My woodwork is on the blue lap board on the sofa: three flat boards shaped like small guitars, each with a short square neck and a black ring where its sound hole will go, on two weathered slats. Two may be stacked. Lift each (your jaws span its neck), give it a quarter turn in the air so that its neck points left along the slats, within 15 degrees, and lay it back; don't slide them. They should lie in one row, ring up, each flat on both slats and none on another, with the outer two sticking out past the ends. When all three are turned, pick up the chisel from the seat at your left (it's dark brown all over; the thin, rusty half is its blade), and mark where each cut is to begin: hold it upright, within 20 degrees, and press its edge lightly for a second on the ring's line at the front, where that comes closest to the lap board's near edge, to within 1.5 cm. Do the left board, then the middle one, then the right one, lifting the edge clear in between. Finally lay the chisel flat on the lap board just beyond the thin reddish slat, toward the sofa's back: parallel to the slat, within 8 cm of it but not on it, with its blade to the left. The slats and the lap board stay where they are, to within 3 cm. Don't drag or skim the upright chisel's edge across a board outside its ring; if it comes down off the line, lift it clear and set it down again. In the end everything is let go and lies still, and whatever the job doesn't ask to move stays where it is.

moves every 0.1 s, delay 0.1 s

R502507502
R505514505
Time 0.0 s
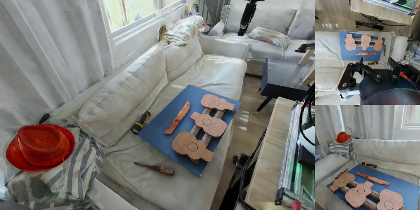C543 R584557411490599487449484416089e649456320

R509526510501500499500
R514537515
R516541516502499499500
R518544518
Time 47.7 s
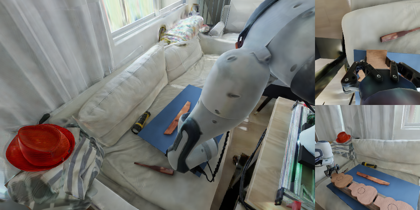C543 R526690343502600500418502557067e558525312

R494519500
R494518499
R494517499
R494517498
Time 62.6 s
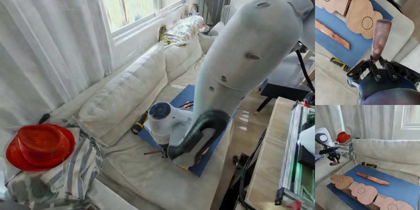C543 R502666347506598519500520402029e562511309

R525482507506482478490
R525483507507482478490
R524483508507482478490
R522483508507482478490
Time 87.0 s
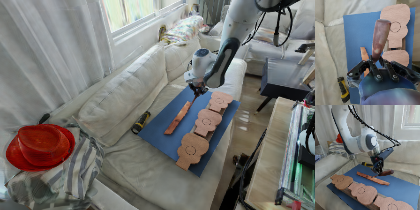C543 R558664450508597524575510435029e592511381

R460523484488492513490
R457528482487492514490
R461529481488492512490
R458531479486492513490
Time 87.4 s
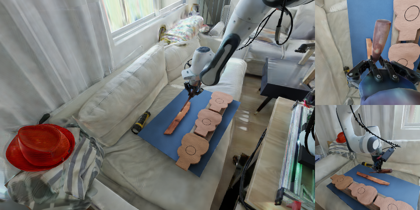C543 R548666449492599515577516438029e602515389

R456532479486491513490
R458530479487491512490
R454532478486491513490
R451534476485491514490
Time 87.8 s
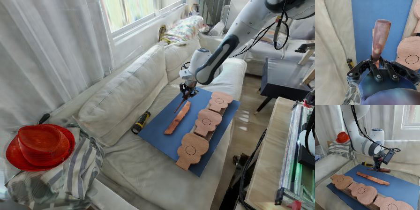C543 R538669448478597504578520441029e611524395

R453534474486491513490
R451538474486491514490
R450542473486491514490
R453541472487492512490
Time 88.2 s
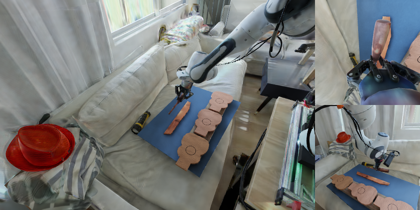C543 R527674447466594493579524443029e617537398

R458546473489493511490
R464548473491494509490
R469544473492494507490e474551481
R476542473493494504490e472543480
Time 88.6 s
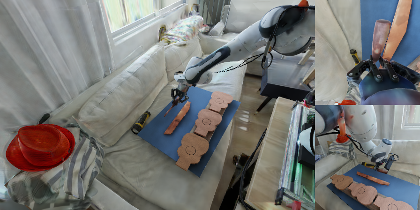C543 R520681446457589485578528444029e617551397

R479538473495494502490
R481534473497494501490
R483531473497494500490
R485529472497494500490
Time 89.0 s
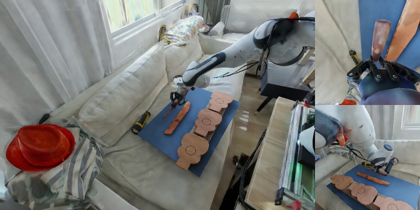C543 R517688446455588483577529443029e613560394

R486527471496495500490e474518484
R486526471496495500490e474516484
R486526471497494499490
R486525471498493499490
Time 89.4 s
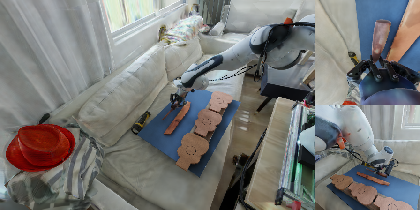C543 R517692447454587483576529442029e611563392

R487522471498493499490
R489520470497494499490
R490519470497494499490
R490517470497494499490
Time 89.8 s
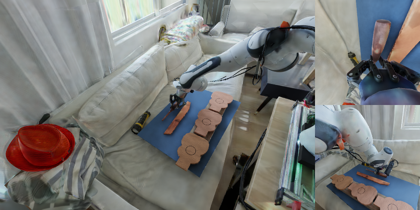C543 R516693447454587483577529443029e609565390

R490516470497494499490
R489516469497494499490
R489514473497495500490
R492510482498497500490
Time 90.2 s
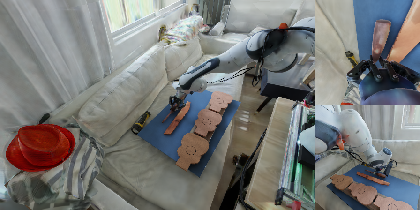C543 R515696443455587480579528445029e607566389

R497505492
R501502500
R504501501
R504501501
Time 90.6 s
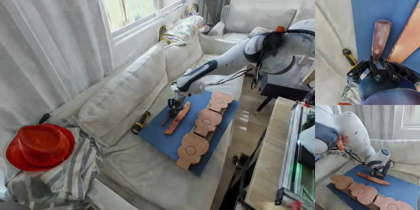C543 R513697439456587478580527446029e605567388

R503501500
R503501500
R503501500
R503501500
R503501500
R502501499
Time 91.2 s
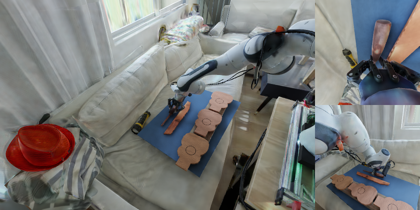C543 R513697440456587478580527446029e605567388

R501501498
R500501498
R500501498
R500500498500499500516
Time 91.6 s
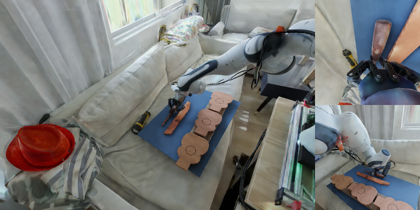C543 R514697440456587479580527446029e606567388

R500500498500500500516
R500500498500500500516
R499498499500499500508
R500490502
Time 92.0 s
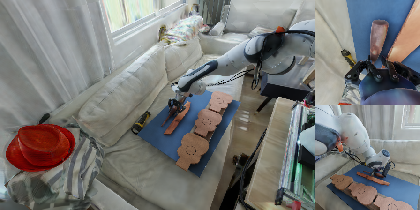C543 R515698439456587478579527445045e606567388

R502485504e498478508
R510470507e505459517
R517456511
R524444514501500499510
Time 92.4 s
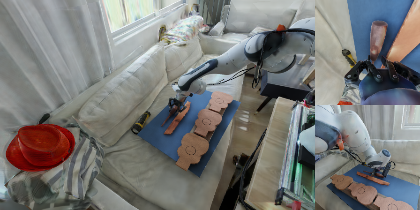C543 R515696440455586478579528446045e607564389

R529436513501500499510
R533436510500500498532
R535437507500500498526
R529449502500500498531
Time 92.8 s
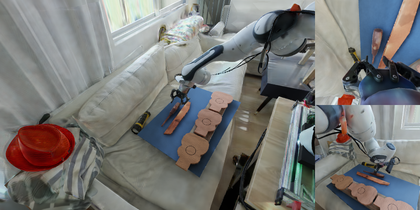C543 R521681446454586479579529446063e613550396

R523459498500500498521
R514473494500499499512
R507483493
R502490494
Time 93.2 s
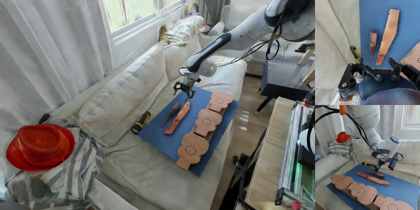C543 R528672447455587478580527446090e618539398

R500492497
R499492499
R500492501
R500494502
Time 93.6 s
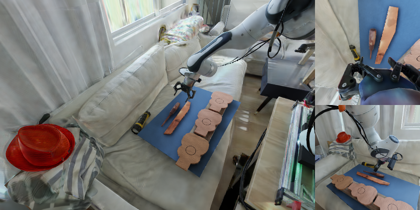C543 R528671446455586477580527446090e619537399

R501496502
hold
hold
R500503500
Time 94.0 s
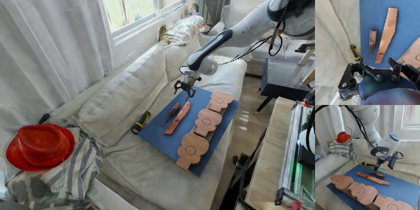C543 R528669446455587478580528446090e619535399

R499503500
R498502500
R498501501
R498501501
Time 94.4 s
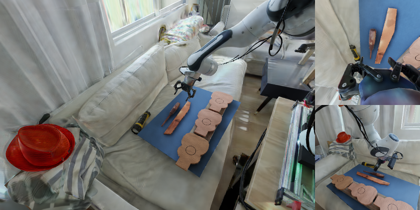C543 R529669446456587478580527447090e619535399

R499501501
R499501502
R499501501
R499501501
R499501501
R499501501
R499501501
R499501501
R499501501
R499501501
R499501501
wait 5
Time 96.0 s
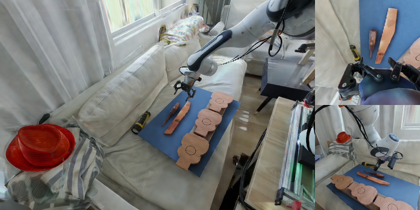C543 R528669446456587478580527447090e618535398

hold
hold
hold
hold
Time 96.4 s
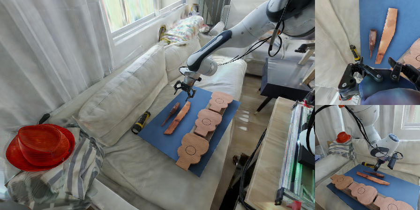C543 R528669446456587478580527447090e618535398

done
